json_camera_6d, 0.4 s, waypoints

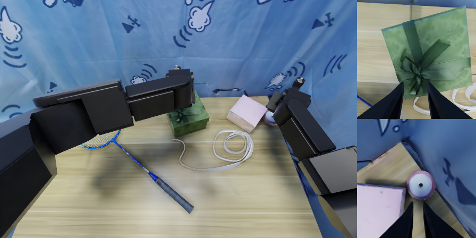R 402 -38 641, 31 12 94, 81 48 -33, 14. L 2 -50 602, -1 35 94, 100 -6 3, 35. Base. Camera 636, -1 -53 -85
{"right": {"position": [0.402, -0.038, 0.641], "rotation": [0.492, -0.869, -0.050, 0.815, 0.480, -0.325], "gripper": 0.014}, "left": {"position": [0.002, -0.050, 0.602], "rotation": [-0.064, -0.935, 0.349, 0.998, -0.058, 0.027], "gripper": 0.035}, "base": [0.000, 0.000, 0.000]}

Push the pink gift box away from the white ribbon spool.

{"right": {"position": [0.403, -0.020, 0.681], "rotation": [0.492, -0.869, -0.049, 0.814, 0.479, -0.328], "gripper": 0.015}, "left": {"position": [0.002, -0.034, 0.623], "rotation": [-0.067, -0.931, 0.358, 0.998, -0.058, 0.036], "gripper": 0.036}, "base": [0.000, 0.000, 0.000]}
